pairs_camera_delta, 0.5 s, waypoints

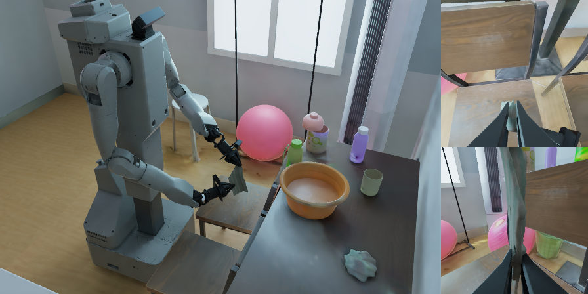R 64 204 2056, 90 -32 30, 44 54 -72, 9. L 98 90 1997, 67 74 5, -49 49 -72, 9. Base. Camera 1530, 0 -83 -56

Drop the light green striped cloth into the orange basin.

R: position x=+0 y=+0 z=+0 rotation rx=+0.0 ry=+0.0 rz=+0.1 grip=-8 | L: position x=+0 y=+0 z=+0 grip=+19
